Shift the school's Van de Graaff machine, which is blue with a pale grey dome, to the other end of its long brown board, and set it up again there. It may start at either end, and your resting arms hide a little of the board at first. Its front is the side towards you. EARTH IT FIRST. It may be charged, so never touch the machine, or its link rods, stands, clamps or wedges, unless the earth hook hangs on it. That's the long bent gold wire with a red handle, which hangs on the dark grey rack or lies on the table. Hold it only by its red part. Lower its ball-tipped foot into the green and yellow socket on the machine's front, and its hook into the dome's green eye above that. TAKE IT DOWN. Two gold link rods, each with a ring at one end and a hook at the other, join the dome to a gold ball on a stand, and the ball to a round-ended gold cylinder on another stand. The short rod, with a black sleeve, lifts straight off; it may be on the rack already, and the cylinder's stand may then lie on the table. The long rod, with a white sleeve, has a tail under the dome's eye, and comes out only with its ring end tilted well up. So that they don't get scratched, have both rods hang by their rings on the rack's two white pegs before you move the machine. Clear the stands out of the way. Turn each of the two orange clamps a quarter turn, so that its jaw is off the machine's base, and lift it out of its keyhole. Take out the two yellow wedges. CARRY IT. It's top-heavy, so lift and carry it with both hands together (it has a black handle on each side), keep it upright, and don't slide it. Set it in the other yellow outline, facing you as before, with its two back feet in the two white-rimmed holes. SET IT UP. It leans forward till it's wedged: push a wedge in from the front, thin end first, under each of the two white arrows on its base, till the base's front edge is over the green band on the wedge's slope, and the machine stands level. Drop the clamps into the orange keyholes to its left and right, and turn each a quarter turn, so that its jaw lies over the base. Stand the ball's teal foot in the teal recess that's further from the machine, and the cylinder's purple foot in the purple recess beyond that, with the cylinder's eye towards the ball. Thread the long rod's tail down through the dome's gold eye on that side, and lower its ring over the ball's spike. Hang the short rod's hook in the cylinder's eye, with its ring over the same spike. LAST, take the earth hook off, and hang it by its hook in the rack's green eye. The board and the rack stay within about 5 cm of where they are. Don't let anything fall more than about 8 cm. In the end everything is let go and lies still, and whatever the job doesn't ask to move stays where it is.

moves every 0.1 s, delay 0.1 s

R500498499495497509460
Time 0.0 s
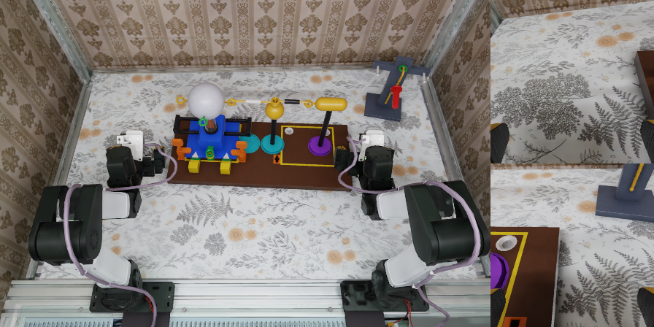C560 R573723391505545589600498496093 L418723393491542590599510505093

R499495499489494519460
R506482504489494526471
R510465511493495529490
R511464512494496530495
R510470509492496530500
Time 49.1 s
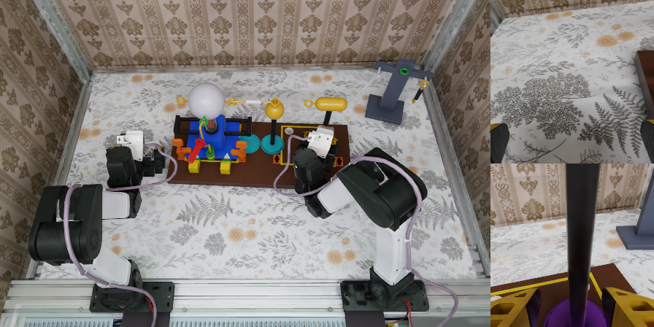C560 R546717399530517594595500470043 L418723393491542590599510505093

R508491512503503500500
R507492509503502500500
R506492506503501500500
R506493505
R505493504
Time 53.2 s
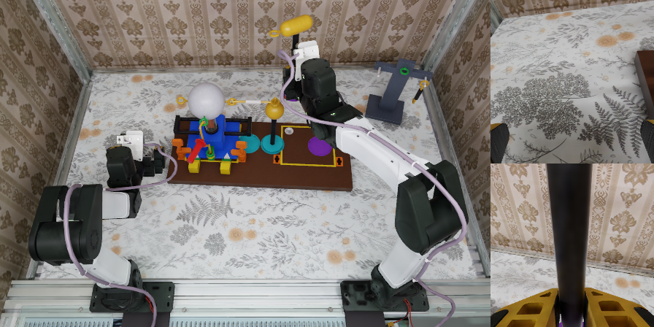C560 R521671421473531591596500529015 L418723393491542590599510505093

R457474528508469503490
R460475525510469504490
R461475524511469505490
R463480521512469505490
R465483519512469505490
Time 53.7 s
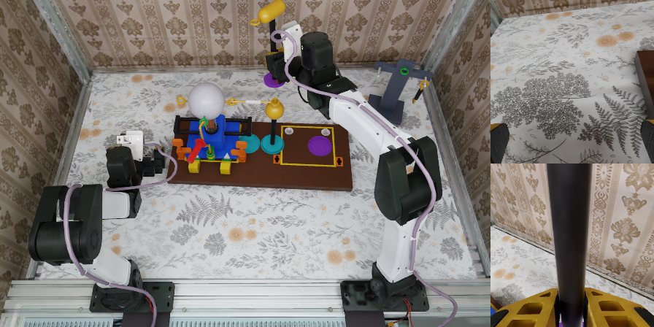C560 R509671430446532578583504556015 L418723393491542590599510505093

R468491517513468506490
R470496517514468506490
R472508518515469506490
R473516519516469506490
R475527519516471507490
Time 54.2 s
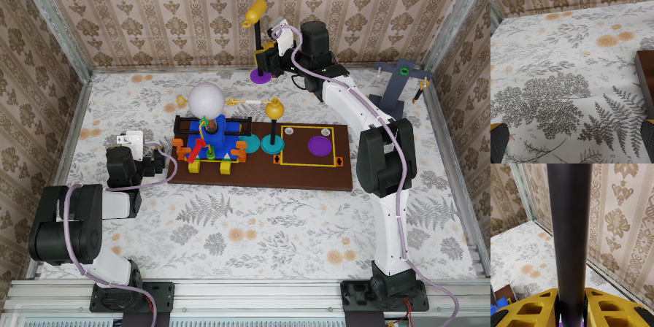C560 R500680439421528555559509580015 L418723393491542590599510505093

R478534519516473507490
R482535518517477507490
R486533518517481507490
R490523514518486506490
R493514511519491506490
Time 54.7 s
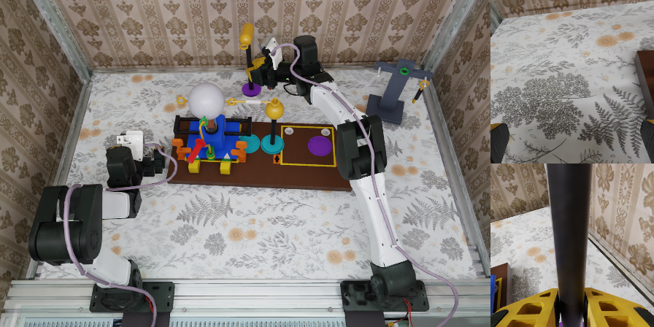C560 R494705448409523534538512592015 L418723393491542590599510505093

R496514506517494505490
R497517504516496504490
R497513503514496504490
R498513502512496503490
R498509501511497503490
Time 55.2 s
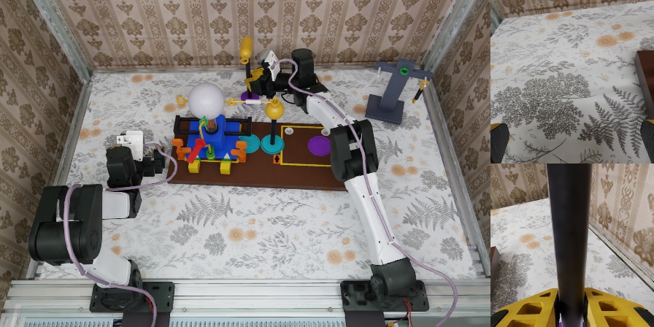C560 R493717449408521532534509593015 L418723393491542590599510505093

R498503502512497503490
R498500502511497503490
R498500502510497503490
R499500501510498502490
R499500501509498502490
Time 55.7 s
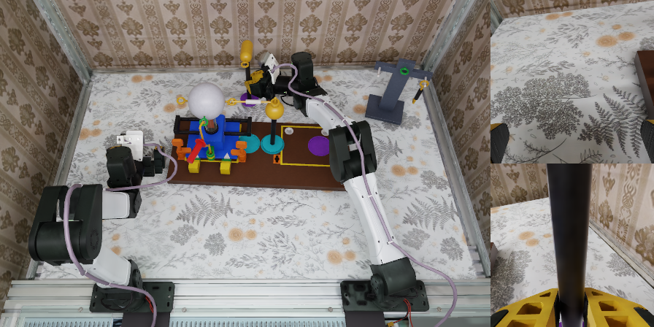C560 R493719449407519531533507594015 L418723393491542590599510505093

R499500501509498502490
R499500501509498502490
R499500501508498502490
R500499501506499501490
R500499501504499501490
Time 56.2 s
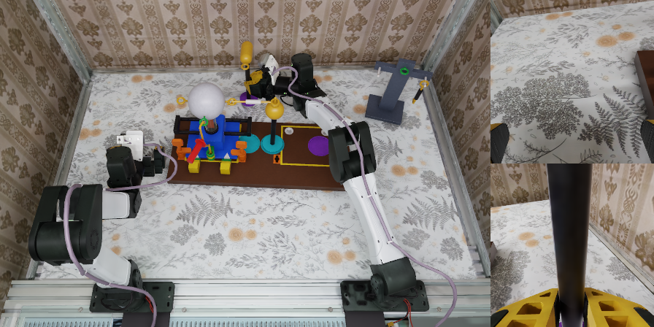C560 R492719449406516531532503595015 L418723393491542590599510505093

hold
R501498501
R501498501
R501498501
R500498501
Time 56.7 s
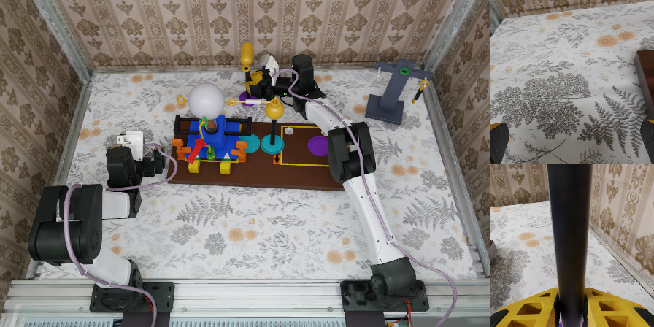C560 R492719449406514530531501595015 L418723393491542590599510505093

R501498501500501500530
R500498501500501500530
R500499501500501500522
hold
hold
hold
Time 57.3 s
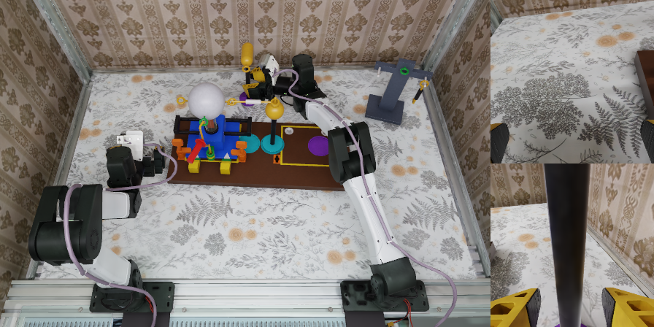C560 R492719450406514531531500595043 L418723393491542590599510505093

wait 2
R509483496503500500500
R517466492507499501500
R530465488505499501500
R538457487507499502500
R535444486502502505500
R527438483497504506500
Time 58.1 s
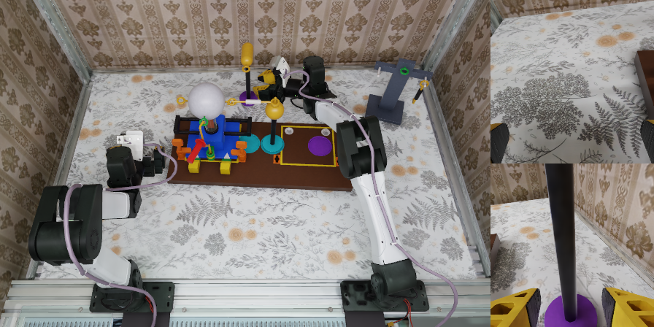C560 R502718447407516533534503594043 L418723393491542590599510505093

R511426480492506508500
R501416480488507510500
R498411481487509510500
R497413481486510510500
R495417480484511510500
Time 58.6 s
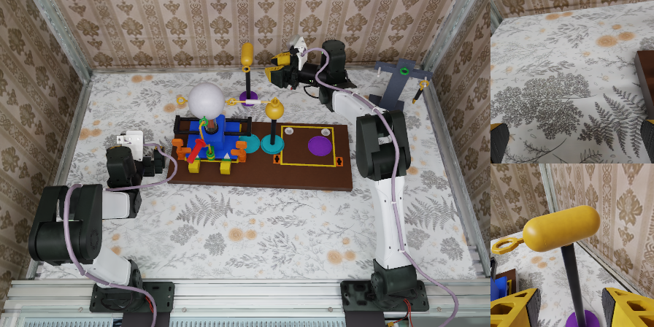C560 R510692443409511540542514590043 L418723393491542590599510505093

R494420481482511510500
R494433479477513511500
R496441478475516513500
R497448477475517514500
R498456475475518515500
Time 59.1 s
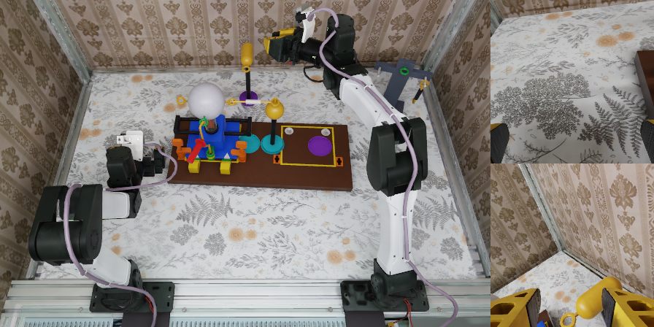C560 R509663437414507551550535579043 L418723393491542590599510505093

R499468476474518515500
R500478477473518515500
R501484478473518514500
R501487477474518514500
R502488475474518514500
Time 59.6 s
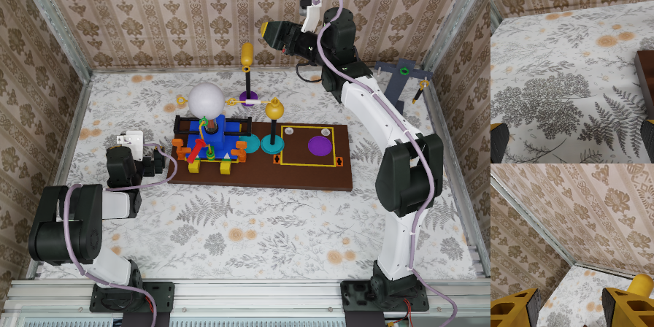C560 R508650429425509565555562555043 L418723393491542590599510505093

R502489474475518514500
R503486473476519515500
R504483473477519515500
R504486473477519515500
R505487473477519514500
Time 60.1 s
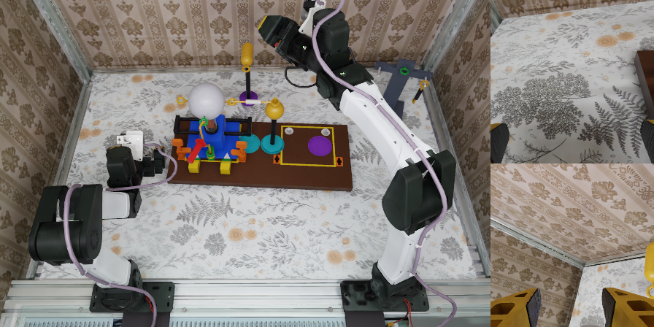C560 R506645421436517575551582525043 L418723393491542590599510505093

R506485473478519515500
R506482471479519515500
R507483470480519516500
R507485470480519516500
R506490470481519516500
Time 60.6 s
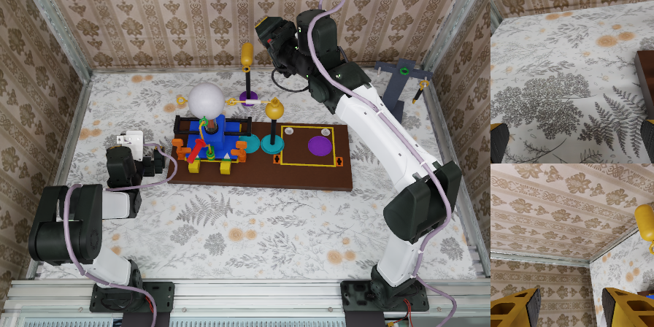C560 R505643414448529580539592492043 L418723393491542590599510505093

R506493472482518517500
R504503473483518517500
R503510475483518518500
R502528476485516517500
R501547477485515516500
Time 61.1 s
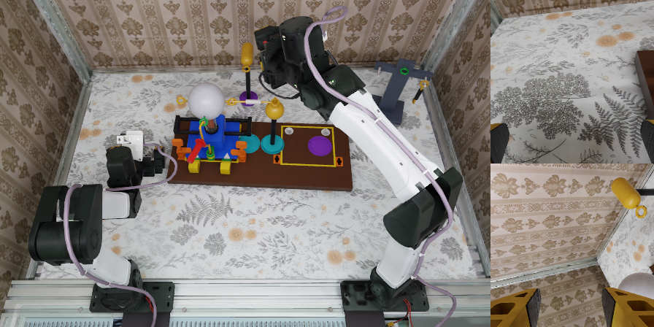C560 R503646406457538582517592466043 L418723393491542590599510505093

R500564479484514513500
R497563482486513512500
R496557484489511509500
R496551487491510507500
R498525492496507506500
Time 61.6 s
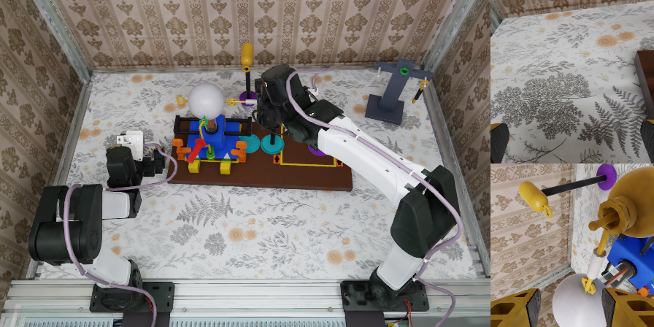C560 R503678398465557575504581441043 L418723393491542590599510505093

R498506496500505505500
R499496499502504503500
R500497498502503502500
R500498498502502501500
R500499497
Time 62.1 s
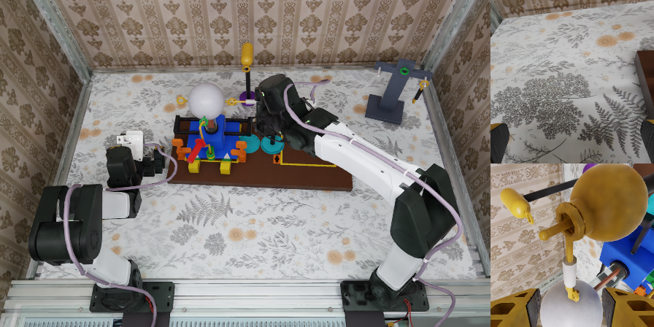C560 R502682398465557574499579439043 L418723393491542590599510505093

R500499497
R501498497
R501495498
R502495499
R501495499
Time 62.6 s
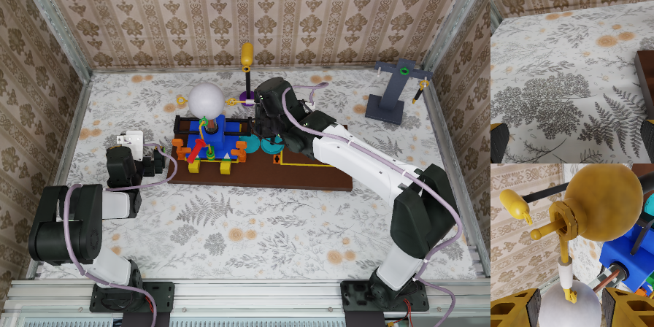C560 R502683397466557575498579439043 L418723393491542590599510505093

R501496499
R500498499
hold
hold
hold
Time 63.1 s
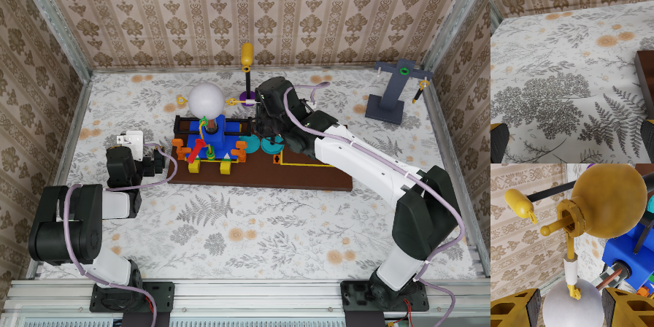C560 R503681397466556576497580440043 L418723393491542590599510505093

R496505506498499500484
R492507512497499500484
R490509516496498500492
R488510516496498500500
R490516514495498499500
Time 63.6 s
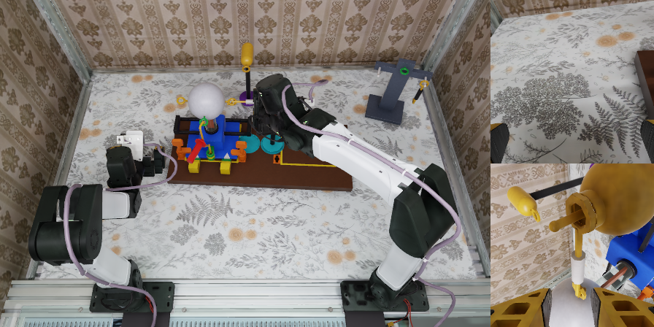C560 R501681399466555576497580441028 L418723393491542590599510505093

R493517512495498499500
R494517512495498499500
R495516513496499499500
R496515514496499500500
R495515514496499500500
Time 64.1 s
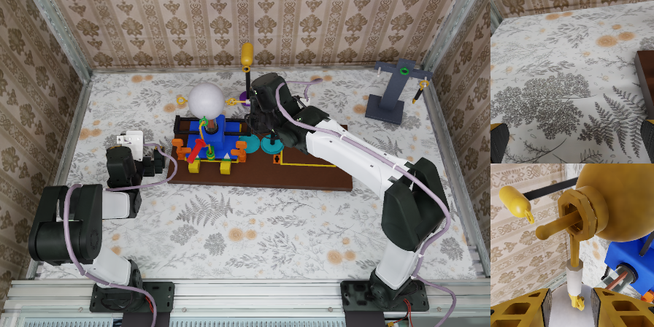C560 R499684401467557575498579439028 L418723393491542590599510505093

R496512513497499500500
R496510511
R496508509
R496507509498498501500
R496507509498498501500
R496507509498498501500
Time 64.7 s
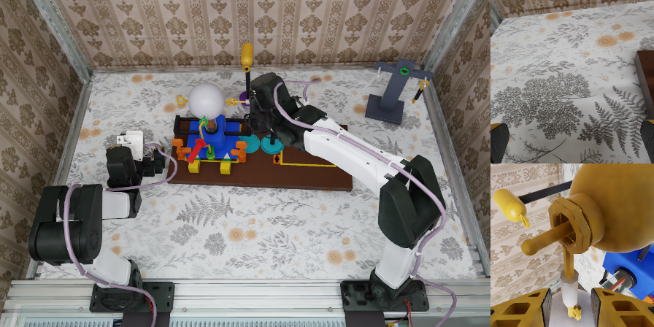C560 R499685402467558575498579438028 L418723393491542590599510505093

R496507508
R497504504
R497500501
R499498500
hold
